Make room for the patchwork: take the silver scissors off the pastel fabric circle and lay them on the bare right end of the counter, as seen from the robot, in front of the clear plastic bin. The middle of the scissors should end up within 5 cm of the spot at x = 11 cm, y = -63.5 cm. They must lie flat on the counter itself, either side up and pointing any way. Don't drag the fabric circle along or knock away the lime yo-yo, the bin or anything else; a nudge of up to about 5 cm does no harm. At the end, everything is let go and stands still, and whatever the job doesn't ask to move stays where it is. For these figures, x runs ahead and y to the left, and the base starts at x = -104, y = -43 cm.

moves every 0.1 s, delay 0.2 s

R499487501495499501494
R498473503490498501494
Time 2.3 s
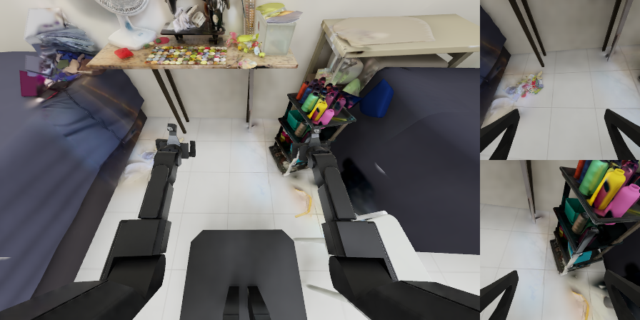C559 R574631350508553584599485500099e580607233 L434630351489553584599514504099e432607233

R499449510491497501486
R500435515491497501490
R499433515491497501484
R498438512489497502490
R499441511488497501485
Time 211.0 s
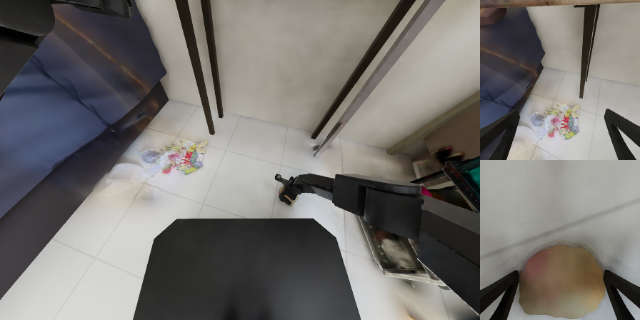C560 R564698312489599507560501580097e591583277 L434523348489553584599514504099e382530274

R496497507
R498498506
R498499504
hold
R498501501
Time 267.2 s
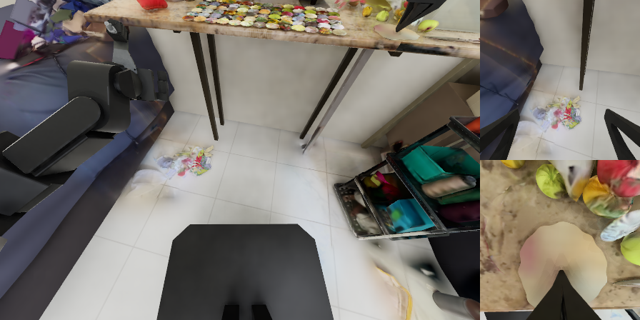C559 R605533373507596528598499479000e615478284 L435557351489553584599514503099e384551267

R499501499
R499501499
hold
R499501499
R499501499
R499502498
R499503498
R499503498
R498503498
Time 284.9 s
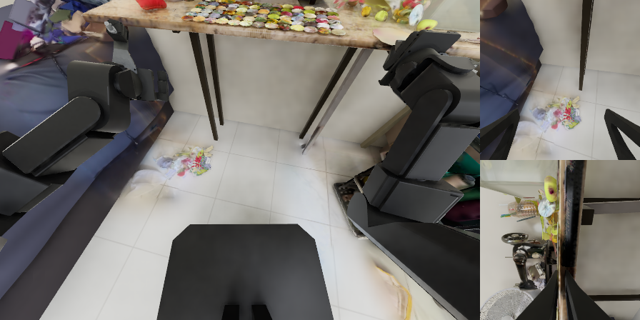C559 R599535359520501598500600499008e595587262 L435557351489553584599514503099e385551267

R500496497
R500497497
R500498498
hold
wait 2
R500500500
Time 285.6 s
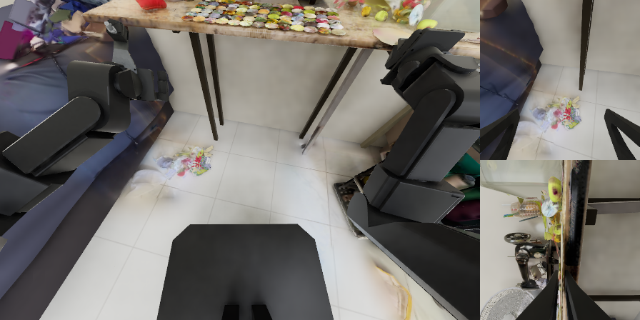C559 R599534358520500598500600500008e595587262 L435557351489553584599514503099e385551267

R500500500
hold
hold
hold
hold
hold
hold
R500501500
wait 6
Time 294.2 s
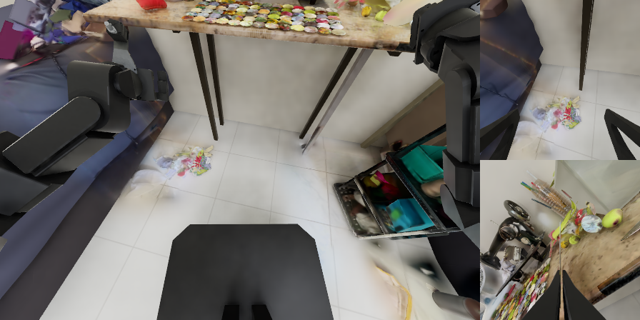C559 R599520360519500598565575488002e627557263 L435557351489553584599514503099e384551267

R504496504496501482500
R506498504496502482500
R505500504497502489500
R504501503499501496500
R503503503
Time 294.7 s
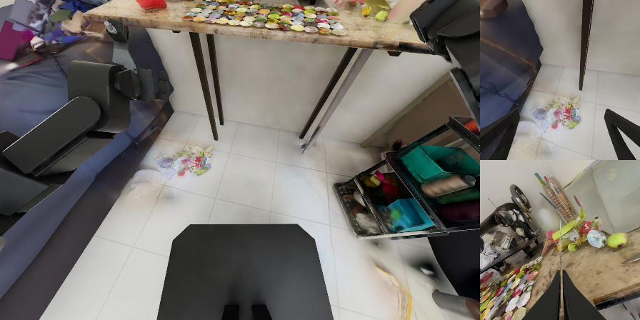C559 R599517361519500598584552484002e634542262 L435557351489553584599514503099e384551267

R504504503
R505505502
R505505502
R503503502
R502502501
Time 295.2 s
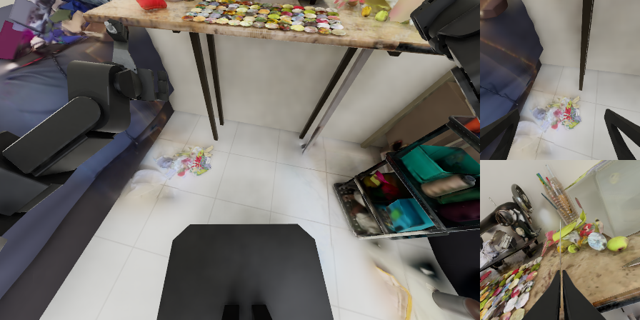C559 R599517361519499598585550484002e634541262 L435557351489553584599514503099e384551267

hold
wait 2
R500500501497501492500
R500499502495501485500
R501491502496500482500
R503486500498500481500
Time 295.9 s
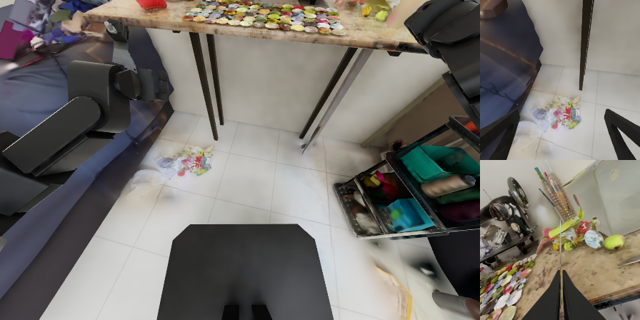C559 R599520362520502598589542482002e635539262 L435557351489553584599514503099e384551267

R501492500497500481500
R500494501497500482500
R500493501497500482500
R502493500497500482500
R502494500497500482500
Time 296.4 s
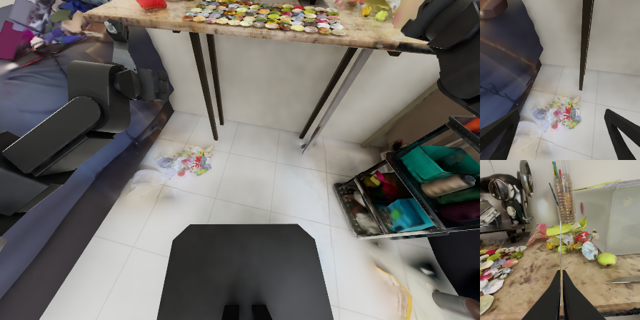C559 R599518362520501598598509480002e638525262 L435557351489553584599514503099e384551267

R502495500497500482500
R501496500497500482500
R503496499497501482500
R503497499497501483500
R503497499497500483500
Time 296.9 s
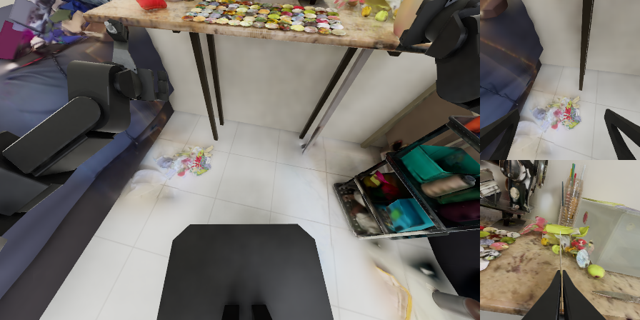C559 R599518362520501598595474481002e639517262 L435557351489553584599514503099e384551267

R502497499497500482500e501482497
R504497499498501482500e501483497
R502498499497500482500
R502501498496501483500
R503499498498501483500
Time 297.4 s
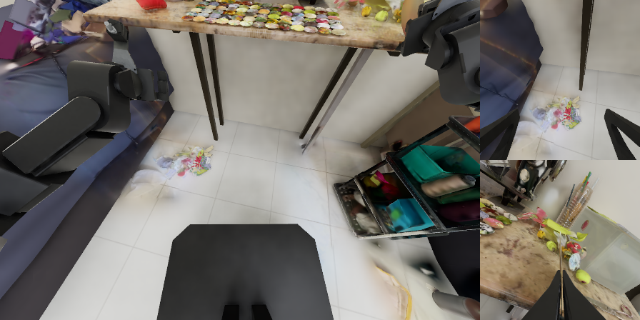C559 R598520361519501598580442485002e639511261 L435557351489553584599514503099e384551267

R502499498498500483500
R504501498497501483500
R504499498497501483500
R502499498497500483500
R502500498498500483500
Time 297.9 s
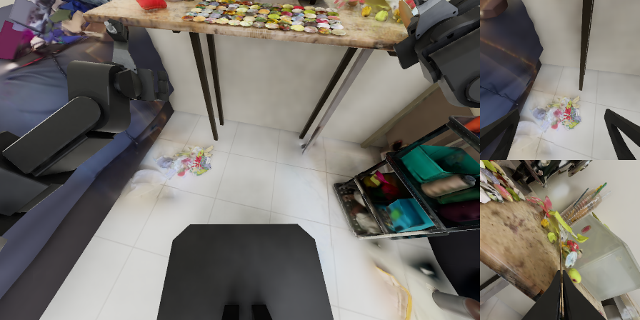C559 R598524360519502598556418491002e640508260 L435557351489553584599514503099e384551267

R503501498498501483500
R502502498497501483500
R501499498498500484500
R502498498499500486500
R503498498499500489500
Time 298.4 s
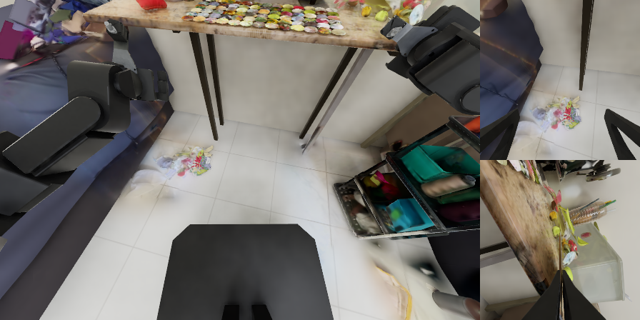C559 R598528359519502598526403497002e640506259 L435557351489553584599514503099e384551267

R502498498499500490500
R502497498499501488500
R500498499499500489500
R499495500500500495500
R500493500
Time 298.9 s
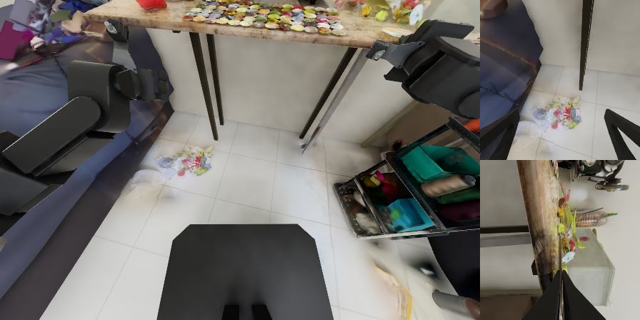C559 R598532358520502598503400502002e640505258 L435557351489553584599514503099e384551267

R499491500
R499492500
R499492500
R499494500
R499496500
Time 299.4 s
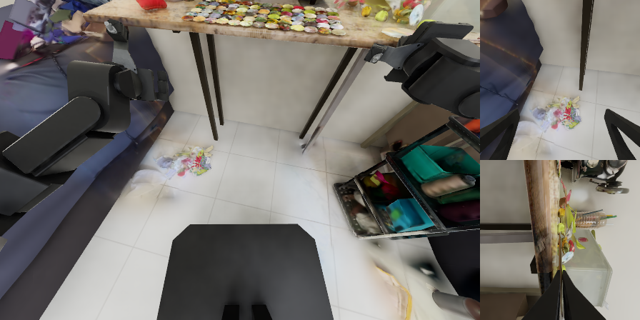C559 R599531358520502598500400502002e640505258 L435557351489553584599514503099e384551267

R500498500
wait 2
R497500500
R495501501501499501500
R491502502
R493505502
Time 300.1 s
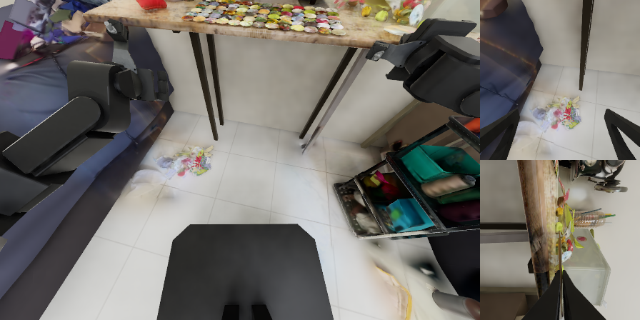C559 R599530358521501598500400501002e640504258 L435557351489553584599514503099e384551267

R490506502
R488508503
R488510502
R491511501
R494511501
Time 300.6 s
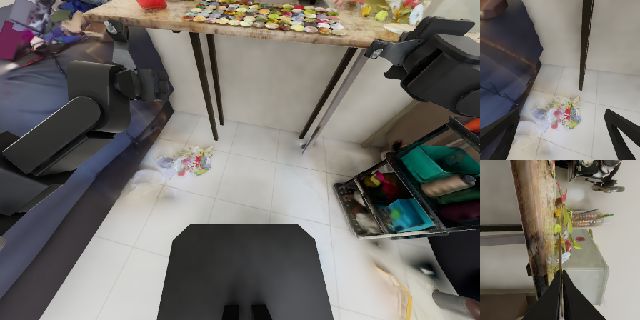C559 R598530358521500598502400500002e640505259 L435557351489553584599514503099e384551267

R494510501
R494508501
R495506501
R495505501
R495505501
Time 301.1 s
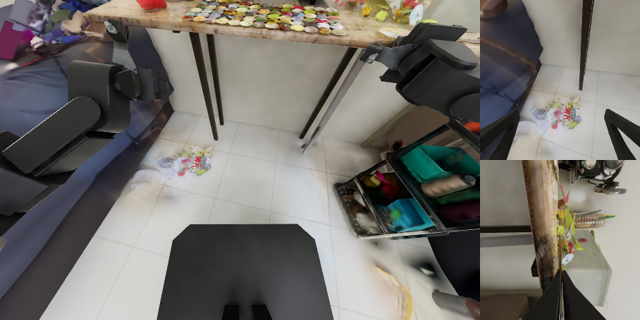C559 R597532358520500598502400500002e639505260 L435557351489553584599514503099e384551267

R495505501
R496505501
R498502501
hold
hold
hold
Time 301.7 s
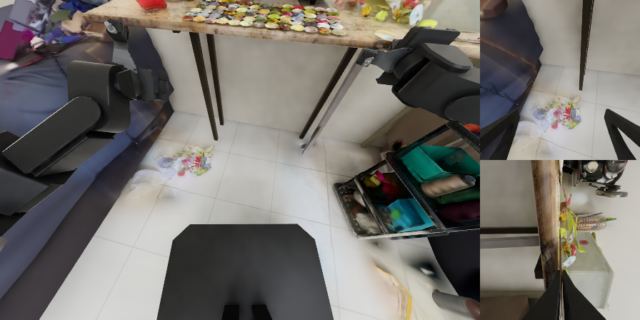C559 R596533358519501598501400501002e639506261 L435557351489553584599514503099e384551267

hold
R500500502
R500501503501500499500
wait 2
R501499500500501500510
R501499500500501500510
R500498500500500500506
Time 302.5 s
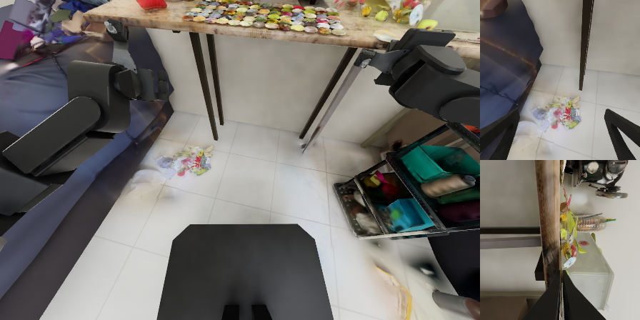C559 R596534359520500598500400500004e639506262 L435557351489553584599514503099e384551267

hold
hold
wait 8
R499499494499500500514
R498499489499500501514
R494499476500499501533
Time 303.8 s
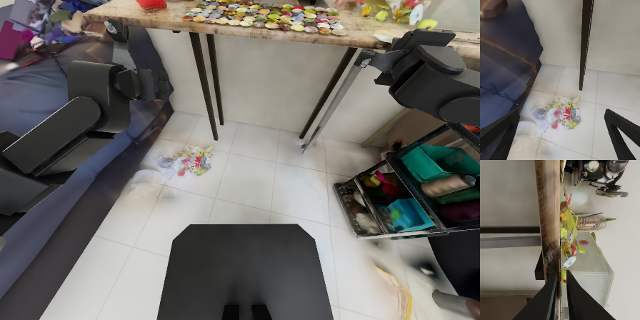C559 R596534359520500598500400500014e639506261 L435557351489553584599514503099e384551267

R493499464500499501527
R493499468500499500515
R493498472499499505519
R494496472498501509517
R498494475498503514512
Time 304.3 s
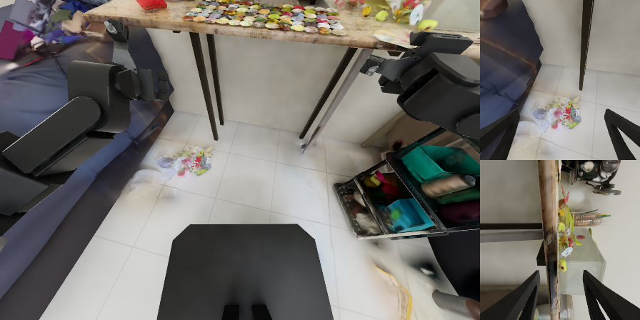C559 R594533349521500598501400499053e641506256 L435557351489553584599514503099e384551267

R497491482499502517505
R499488487499503517506
R502487487498504517500
R503483489500504517505
R503480490501504516500
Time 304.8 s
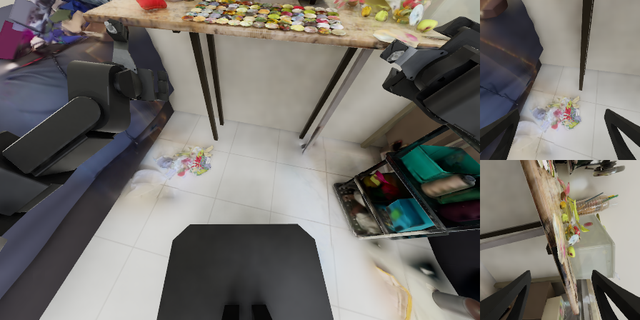C559 R594531340526511596527404503070e643505251 L435557351489553584599514503099e384551267

R504477491501504516505
R505475492501504517500
R507475493501504517506
R507474493502504516505
R508474493502505516506
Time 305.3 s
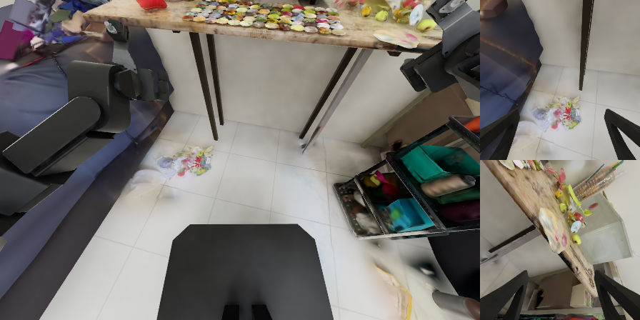C559 R597525337530523593556417503077e644504247 L435557351489553584599514503099e384551267

R508474494501505517500
R509474496501504516505
R511472496502505516500
R514473497502506517506
R515473499502506516500
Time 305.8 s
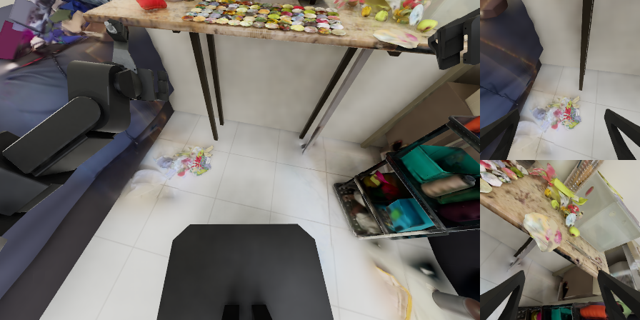C559 R600517335528535589579438499084e644502243 L435557351489553584599514503099e384551267

R518474500501506516505
R518474500501506517500
R520474500502508517506
R520475500502507517505
R519477501501506517506
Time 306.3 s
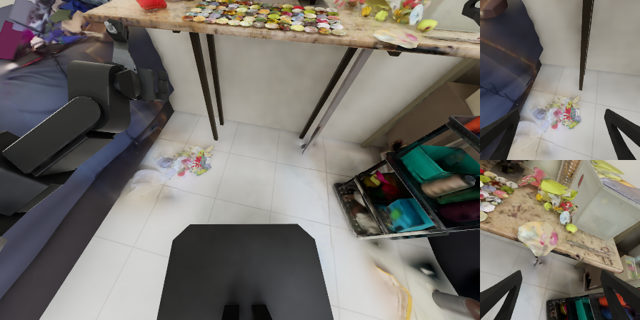C559 R605508335524545586593465492091e645501240 L435557351489553584599514503099e384551267

R521476501501507516500
R520478501501507517505
R519479502501507517500
R512485502501504510500
R507489501502502503500e500494496
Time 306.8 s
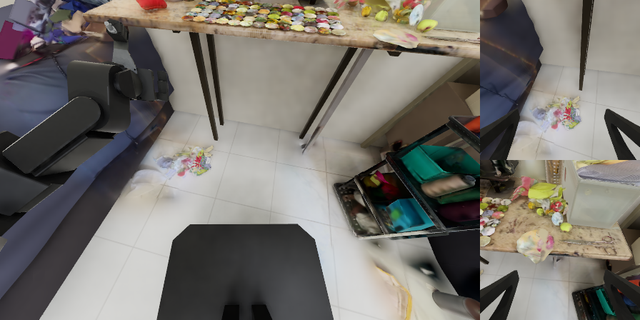C559 R613501335518553583598494483098e645501238 L435557351489553584599514503099e384551267

R501495499e500494497
R501497498
hold
hold
R500498500
